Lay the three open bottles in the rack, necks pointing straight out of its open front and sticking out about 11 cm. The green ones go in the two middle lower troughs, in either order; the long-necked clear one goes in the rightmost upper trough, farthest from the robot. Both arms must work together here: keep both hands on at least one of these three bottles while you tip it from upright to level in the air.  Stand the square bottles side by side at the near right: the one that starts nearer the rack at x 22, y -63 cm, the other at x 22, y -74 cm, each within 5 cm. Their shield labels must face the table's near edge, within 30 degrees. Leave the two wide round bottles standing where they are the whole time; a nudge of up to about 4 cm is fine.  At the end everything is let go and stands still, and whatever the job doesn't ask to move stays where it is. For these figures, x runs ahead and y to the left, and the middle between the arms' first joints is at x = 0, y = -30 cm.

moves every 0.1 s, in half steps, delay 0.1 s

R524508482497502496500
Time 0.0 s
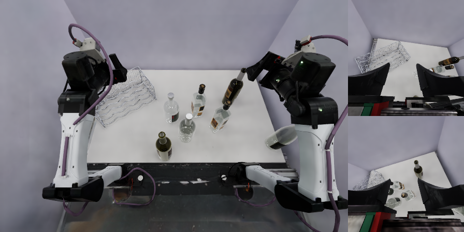C560 R584605357501527596595530490084 L444612370511528595598480494085

R547514464495502493500
R545514465495502493500
R551516452495502491500
R545520449494498489500
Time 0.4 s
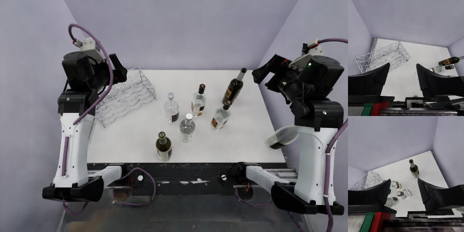C560 R590606352505529596595528487084 L444612370511528595598480494085

R555528447492498487500
R560532442490500485500
R554530441490496485500
R546530446490494487500
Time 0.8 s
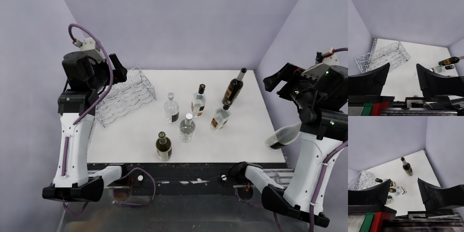C560 R602609344512532594595523480084 L444612370511528595598480494085

R544534445490494487492
R544536445490494485492
R535532452492492487494
R535532452492492487493
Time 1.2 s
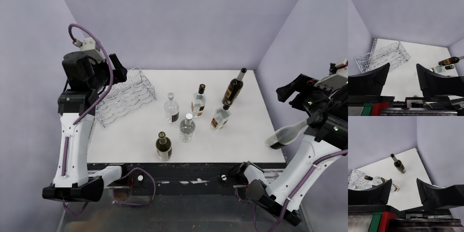C560 R612612336518534592595518475076 L444612370511528595598480494085

R535532452492490487493
R532532457492492489495
R535534454494492489494
R535538454494490489494
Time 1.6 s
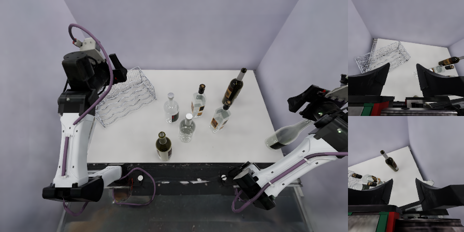C560 R620616328524536590595511471069 L444612370511528595598480494085

R539538453494492489495
R540542455495492491500
R540550459497488492500
R543552461497490492500
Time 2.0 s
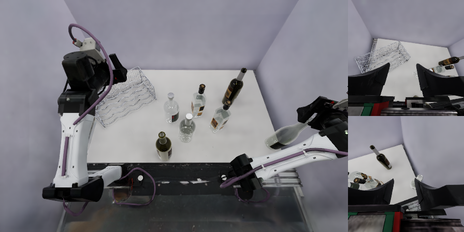C560 R630621318529537588595502467064 L444612370511528595598480494085

R538556468499490494500
R527552480501488494500
R520550487501488496500
R513538492503488495500
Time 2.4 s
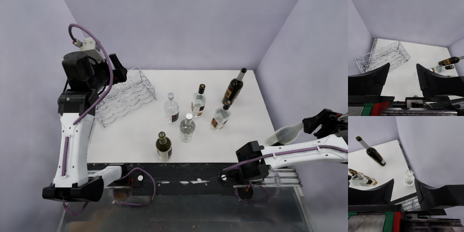C560 R638630313529539587595500468064 L444612370511528595598480494085

R509528495504490497500
R508526501506492499500
R505522503506494501500
R503520508506494501500
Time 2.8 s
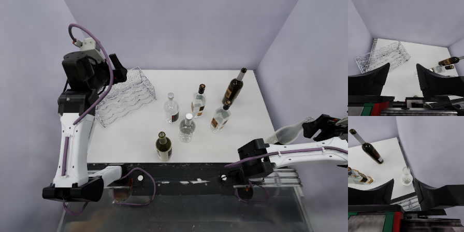C560 R640635312527540588596499471064 L444612370511528595598480494085

R503514508506496499500
R503512508506496499500
R502512510506496499500
R500510510506496499500
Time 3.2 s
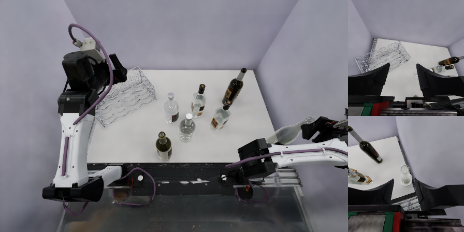C560 R641638312528539588596498471064 L444612370511528595598480494085

R497504509506496499500
R493500507504496501500
R491496507504496501500
R491496505505496503500
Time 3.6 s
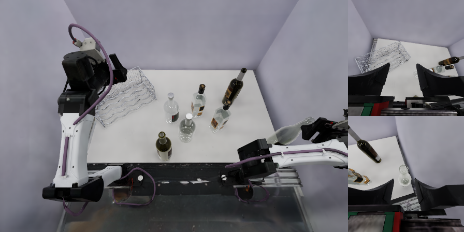C560 R643639313528539588596497471064 L444612370511528595598480494085

R491496505505498503500
R491496505505498503500
R491498505505498503500
R491498505
R492498503
R494500503
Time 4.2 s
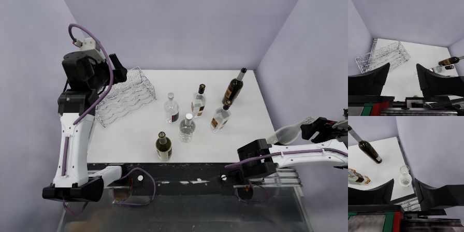C560 R642638313527538588596498472064 L444612370511528595598480494085

hold
hold
hold
hold
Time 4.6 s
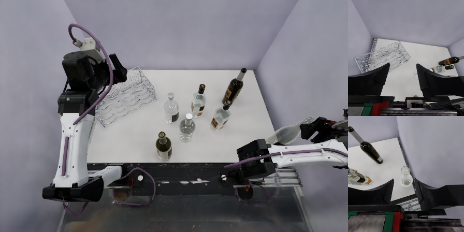C560 R641639313526537589596499472064 L444612370511528595598480494085

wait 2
R509520519
R516538536
R517534532
R533528527497506494500
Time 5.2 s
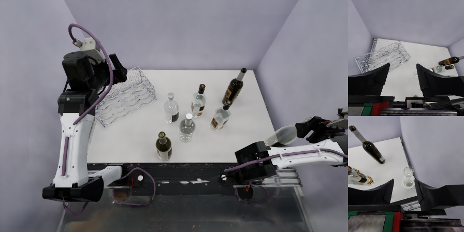C560 R639643318521537590597502476064 L444612370511528595598480494085

R542520524496510490500
R539526526495508491500
R534520523495508493500
R535512515497510492500
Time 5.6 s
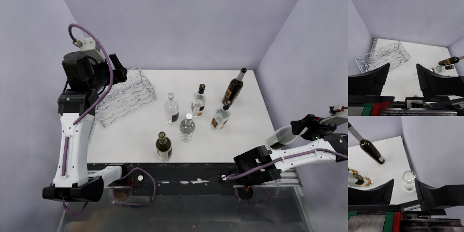C560 R641648323520538590597502477064 L444612370511528595598480494085

R532512511497510492500
R530514512497510492500
R528514510497510492500
R528510510497510492500
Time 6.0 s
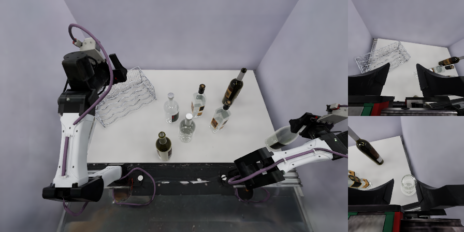C560 R643651326521538590597502476064 L444612370511528595598480494085

R527506504497510492500
R525504504497508492500
R525506504497508492500
R523506503497508494500
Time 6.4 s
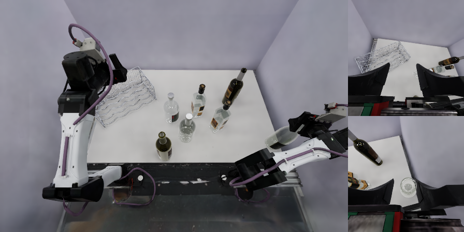C560 R643652327522538590597501476064 L444612370511528595598480494085

R522506501497508494500
R522502497497508494500
R522502497497508494500
R520502497497506494500
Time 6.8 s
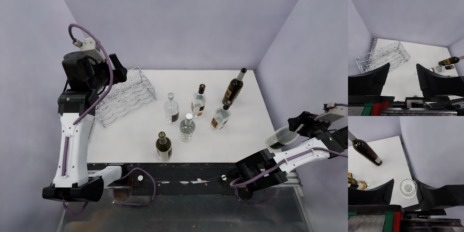C560 R644652328522538590597501475064 L444612370511528595598480494085

R520502497497506494500
R518502497497506496500
R514502498
R508502499
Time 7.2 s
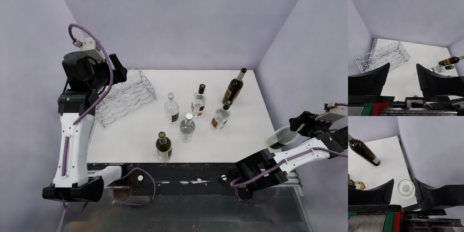C560 R645652328525538589596499473064 L444612370511528595598480494085

R504502499
hold
hold
hold
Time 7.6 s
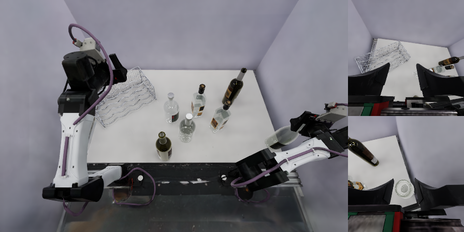C560 R646653327526538589596499472064 L444612370511528595598480494085

hold
R498498500500498500460
R498498500500498500460
R498500500500498500460
R496498501500498500467
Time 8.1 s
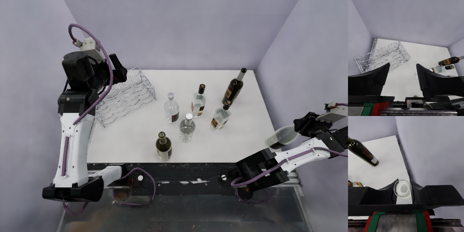C560 R646653327526538589596499472034 L444612370511528595598480494085

R496498501500498500467
R496498501500498500467
R501470506506496489490
R504442510511492478490
R497398517513492478490
R488356526512490476490
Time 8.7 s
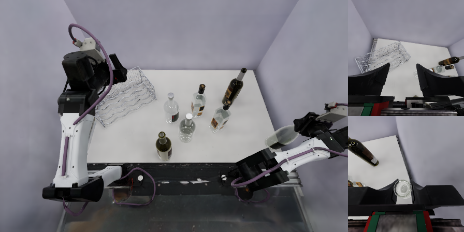C560 R646653327526539588596499472034 L444612370511528595598480494085

R488358526512490476490
R471342545516490471490
R452348558518490473490
R430348570517492479490
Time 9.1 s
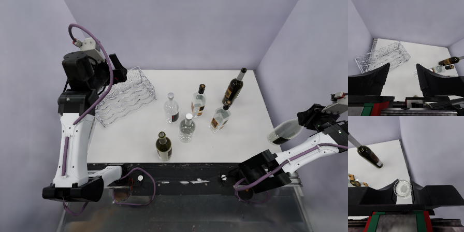C560 R643641332523538590597498477034 L444612370511528595598480494085

R444366553519494481490
R447360549523500480490
R451356548525504480490
R465366538523506476490
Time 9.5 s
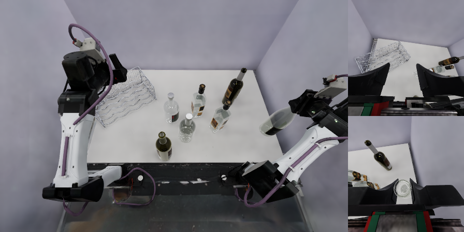C560 R632632341515540591599500484034 L444612370511528595598480494085

R453346552529502479490
R452344556532504483490
R473366545529508481490
R458356555534506483490
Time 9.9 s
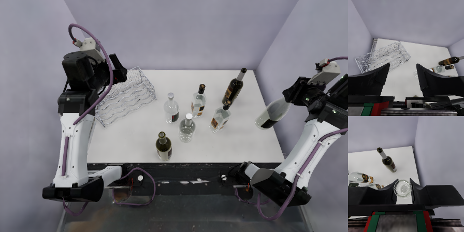C560 R621623349511540591599499489034 L444612370511528595598480494085

R450348554537508488490
R470356543536512484490
R456342553543508487490
R460348545541510492490
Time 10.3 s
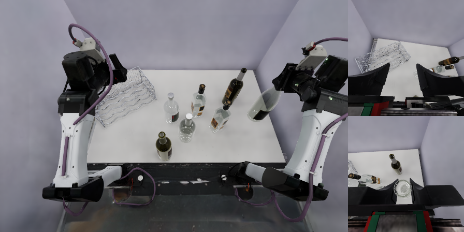C560 R609616358505542591600500494034 L444612370511528595598480494085

R481360535541514488490
R473358537543512493490
R469362533544512497490
R482364527543514493490
